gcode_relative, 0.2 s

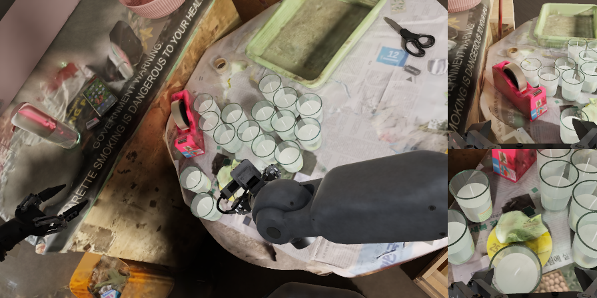R 382 84 124, 39 47 -79, 76 -65 -1, 90. L 297 446 311, 75 -30 -59, -39 -92 -2, 90. Camera 160 -177 851, 37 40 -84, 13 -91 -38

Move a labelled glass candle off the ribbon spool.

T1 G91 G1 X-14.0 Y10.4 Z-6.6 A-0.9 B0.6 C0.7 S89.8
